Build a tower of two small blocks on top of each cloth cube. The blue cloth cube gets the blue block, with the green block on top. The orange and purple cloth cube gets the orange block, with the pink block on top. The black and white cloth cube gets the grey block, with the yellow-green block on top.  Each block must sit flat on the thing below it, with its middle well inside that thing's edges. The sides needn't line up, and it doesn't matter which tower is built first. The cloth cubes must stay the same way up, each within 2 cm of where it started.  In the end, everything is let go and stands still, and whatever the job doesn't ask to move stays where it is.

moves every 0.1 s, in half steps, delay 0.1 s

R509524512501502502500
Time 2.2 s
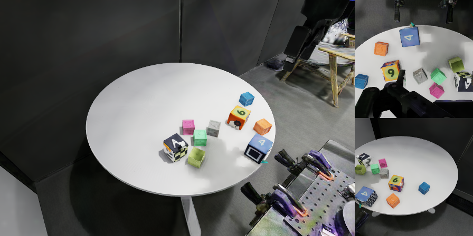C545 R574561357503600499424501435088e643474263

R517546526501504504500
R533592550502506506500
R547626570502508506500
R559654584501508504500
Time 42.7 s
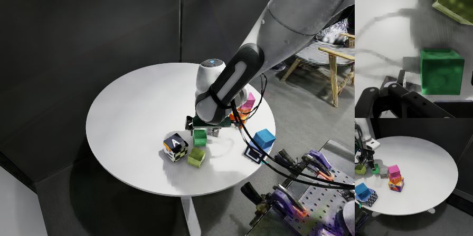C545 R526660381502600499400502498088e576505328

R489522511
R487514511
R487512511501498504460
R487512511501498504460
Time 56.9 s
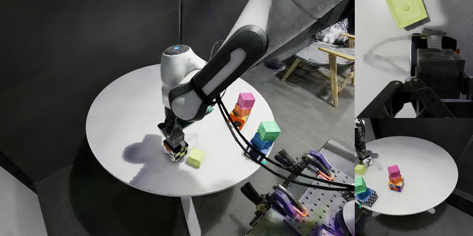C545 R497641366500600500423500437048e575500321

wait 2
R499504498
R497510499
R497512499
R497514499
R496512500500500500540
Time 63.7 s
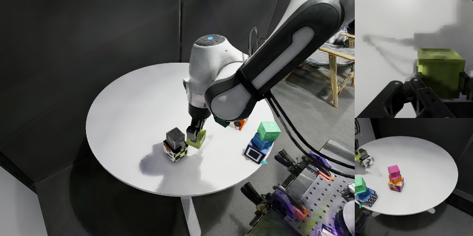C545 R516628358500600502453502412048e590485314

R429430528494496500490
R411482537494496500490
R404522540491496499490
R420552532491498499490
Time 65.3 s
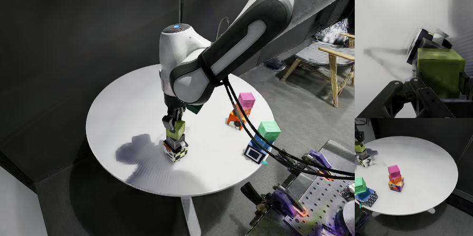C545 R498628366501600500454500411048e582494320

R497498503
R497498503
hold
hold
hold
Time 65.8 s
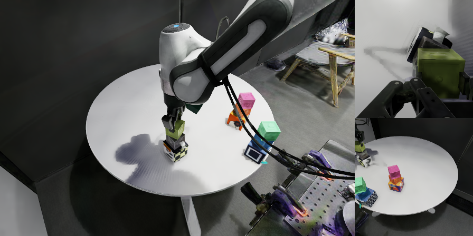C545 R497628366500600500454500411048e581494320

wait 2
R502506499
R504512499
R504514499
R504512499
R504508499498500501540
R504504499498500501540
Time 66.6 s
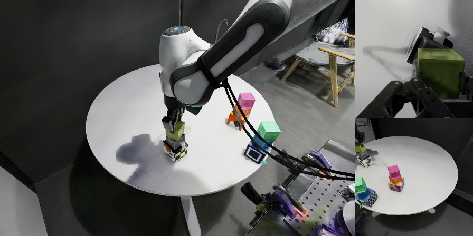C545 R497630366500600500454500411048e581494320

R502500499498500501540
R502498499498500501532
R502474499498500501522
R502452499498498501513
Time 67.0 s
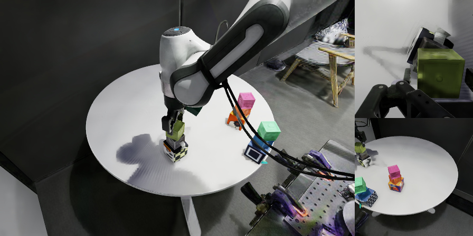C545 R497630366500600500454500411080e581494320

R503412497
R508378493
R510376487
R513388484
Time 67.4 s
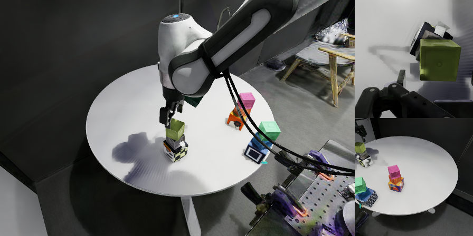C545 R496620369499600502454501411088e584491318

R516428481495500498500
R515462479495500498500
R513486480492500497500
R513496480492500497500
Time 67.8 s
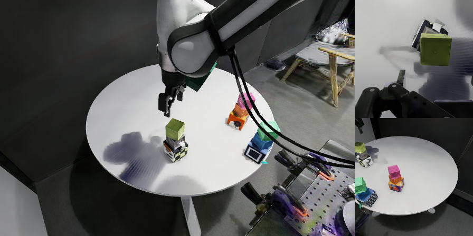C545 R496609369499600503454502411088e588487315

R513496480492500497500
R512496480493500498500
R509494484
R507494491
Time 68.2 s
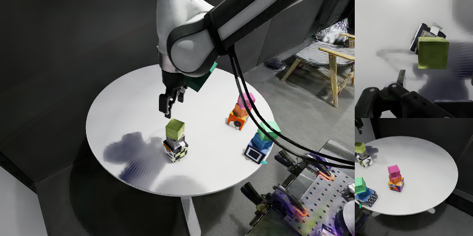C545 R497609367500600501454501411088e588487315

R509494494
R507494495
R506496498
hold
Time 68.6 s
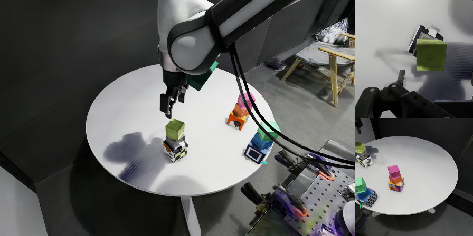C545 R497609367500600499454499411088e588486315

hold
hold
hold
hold
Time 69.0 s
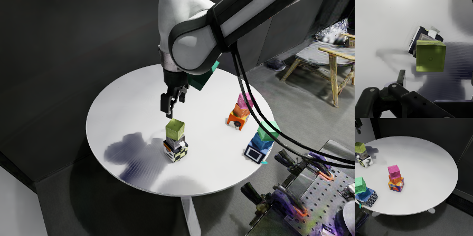C545 R498608366500600499454500411088e589486314

hold
hold
hold
hold
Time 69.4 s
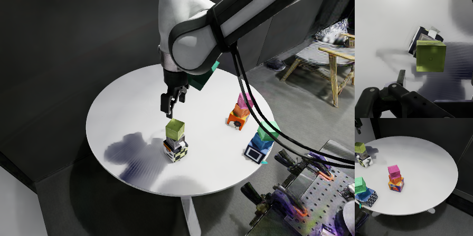C545 R498608366500600499454500411088e589486314

hold
hold
hold
hold
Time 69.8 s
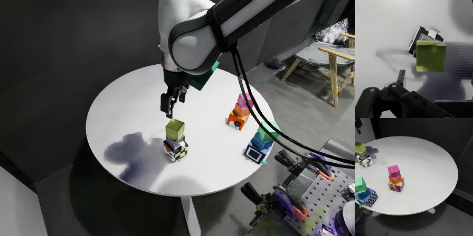C545 R498608366500600499454500411088e589486314

hold
hold
hold
hold
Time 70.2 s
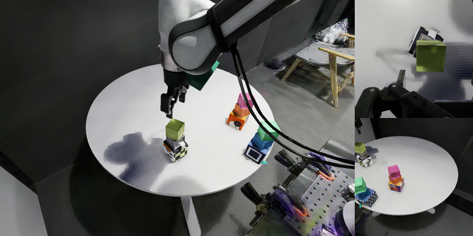C545 R498608366500600499454500411088e589486314

done
